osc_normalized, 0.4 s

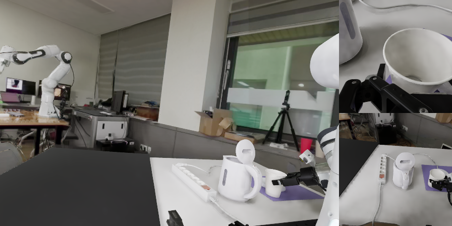R 480 -368 70, 77 44 -47, 49 -87 0, 88. Camera -154 377 364, 96 -29 -5, -28 -95 12

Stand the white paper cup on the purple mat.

[-0.162, -0.094, 0.101, 0.000, 0.000, 0.000, -1.00]
